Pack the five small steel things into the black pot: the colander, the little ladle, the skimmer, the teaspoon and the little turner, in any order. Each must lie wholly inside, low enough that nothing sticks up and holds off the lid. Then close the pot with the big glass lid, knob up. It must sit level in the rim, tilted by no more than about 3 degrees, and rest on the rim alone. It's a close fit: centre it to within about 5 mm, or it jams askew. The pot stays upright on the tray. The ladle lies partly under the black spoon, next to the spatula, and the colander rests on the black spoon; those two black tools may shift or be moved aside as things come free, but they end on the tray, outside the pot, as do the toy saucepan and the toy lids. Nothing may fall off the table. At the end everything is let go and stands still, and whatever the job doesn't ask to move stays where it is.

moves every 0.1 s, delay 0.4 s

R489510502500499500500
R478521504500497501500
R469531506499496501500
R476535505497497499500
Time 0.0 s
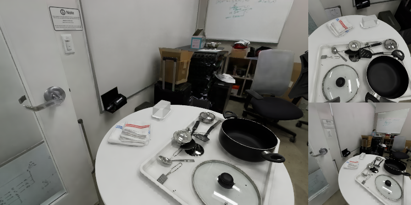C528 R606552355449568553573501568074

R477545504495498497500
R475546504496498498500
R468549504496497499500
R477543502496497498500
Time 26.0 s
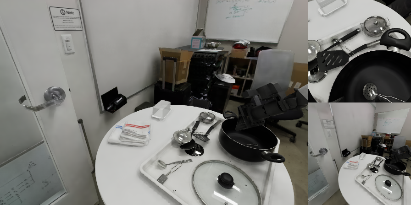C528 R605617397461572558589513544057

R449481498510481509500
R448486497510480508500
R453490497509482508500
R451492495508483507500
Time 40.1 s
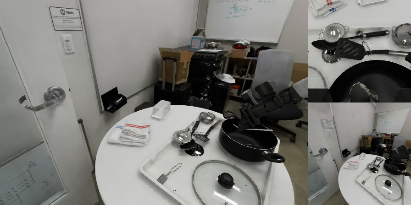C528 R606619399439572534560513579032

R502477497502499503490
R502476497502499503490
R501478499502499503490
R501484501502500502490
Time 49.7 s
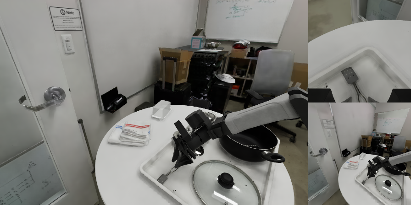C528 R524638362422559480476501597030

R500500498
hold
hold
R499498501
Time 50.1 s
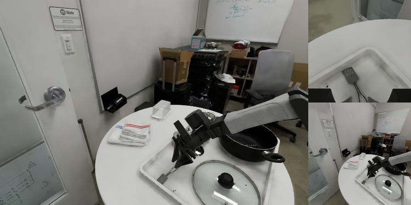C528 R524638362422559479475502597030

hold
hold
R492506498501499501500
R486511495
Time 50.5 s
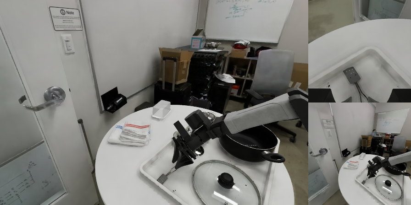C528 R524638361423559478475503597030

R486513494
R491517491499499499500
R495516494
R496514498
R498511500
R499510500
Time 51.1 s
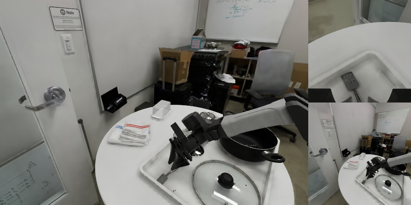C528 R520640361421558477473501596030

R500510499
R501510499
R502511499
R502510500
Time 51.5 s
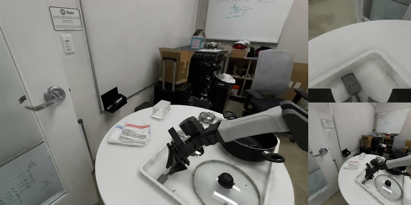C528 R518645359422558476472501596030

R501506501
R500504501
R501504501
R502504500
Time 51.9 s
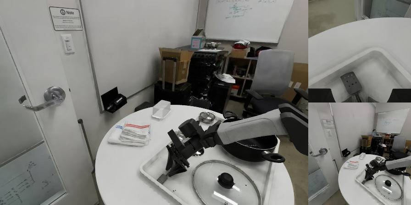C528 R518647359422558476471501596030

R502504500
R502504500
R502504500
R502504500
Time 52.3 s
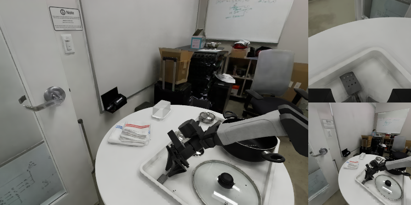C528 R518648359422558476471501596030

R502504500
R502504500
R502504500
R502504500
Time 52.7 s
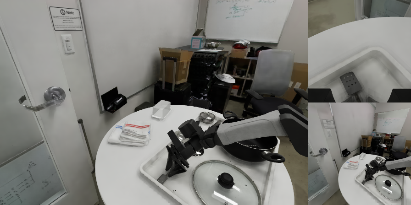C528 R518648359422558476472502596030

R502503500
R502503500
R502504500
R502503500
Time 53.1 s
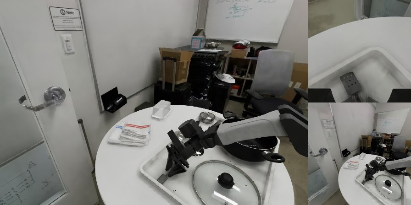C528 R518648359422558476472502596030

R502503499
R502503499
R502503500
R502501499500499499470
R502499499500499499470
R503500499500499498484
R503499500
R503499500
R503499499
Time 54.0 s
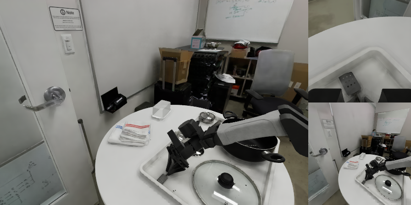C528 R518648359422558477473502596010

R503499499
R503499499
R503499499
R503499499
R498491501501498502496
R493482503502498505496
R488474504503497507496
R484465506504497510496
R479449507505496513496
R475432509506495516496
R476433509505495516496
R475418509506495516496
R475421509506495516496
R476427509505496515496
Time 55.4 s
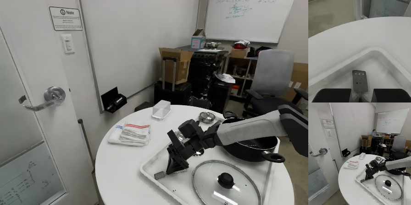C528 R518648359422558477473502596004

R478422507505496515496
R485415506504496513496
R486420505504496513496
R483425507504496514496
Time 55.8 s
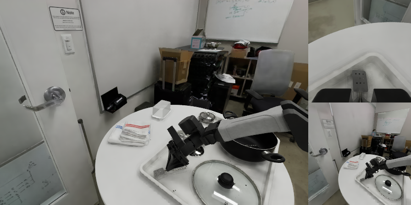C528 R516641360421556477472500596004

R486419508504496514496
R503420512503498511496
R504428511503498510496
R511422516504501511496
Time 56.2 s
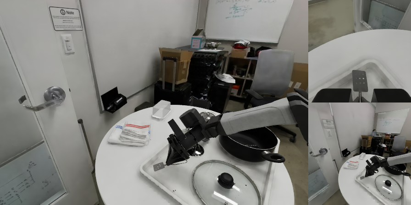C528 R516633360420556477472499596004

R503430520505501513496
R512435525505503512496
R514436531506504513496
R520438531506505512496
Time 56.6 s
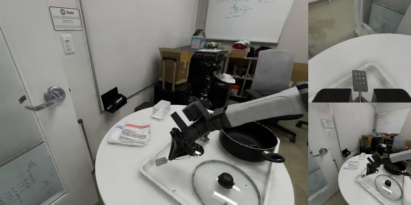C528 R519625359421556477472500596004

R521435534507506513496
R507436531509504515496
R508436531510504515496
R510438531510504514496
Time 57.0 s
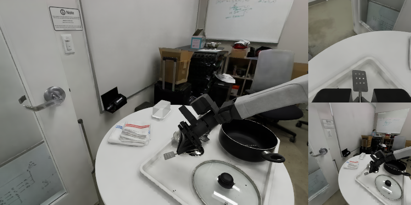C528 R528620361421558479477503597004

R520440531509506513496
R525440537510507512496
R526440540511507512496
R525442540511507512496
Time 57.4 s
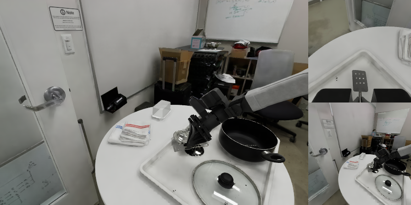C528 R538616366421559484483504598004

R526446538512507512496
R527449537512507511496
R528453536511507510496
R529455537511507509496
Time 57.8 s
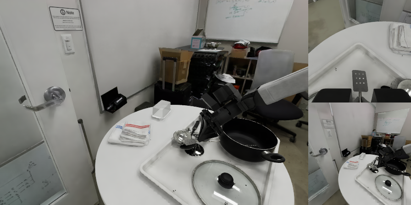C528 R550612371420560490491505599004

R530456537512507508496
R518457531512505509496
R519460529511505507496
R523463527510505506496
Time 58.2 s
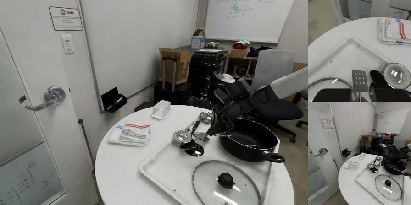C528 R563609377420560497500505600004

R530466528509506504496
R525466527509505504496
R528467527508506504496
R530470523507506503496
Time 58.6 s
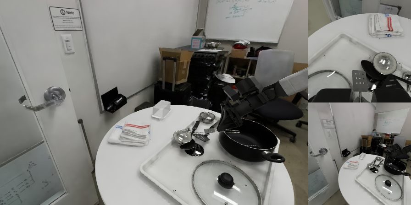C528 R573608382421561503507504600004

R536472522506507502496
R528471521507505502496
R529471523507505502496
R531471522507505501496
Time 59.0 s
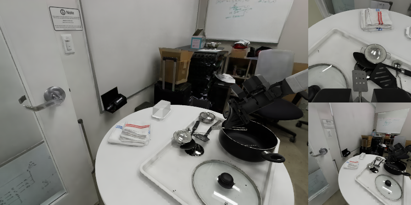C528 R583608387423563509514504599004

R535472521506506501496
R530472520507505502496
R526472519507505502496
R520472517507503502496
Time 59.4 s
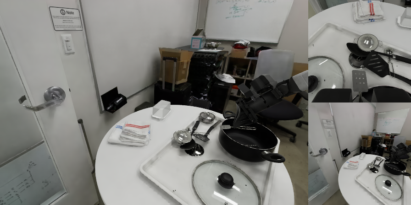C528 R593609390426567512521505598004

R518472517507503502496
R517471518508503503496
R515470519508503503496
R511469518509502503496
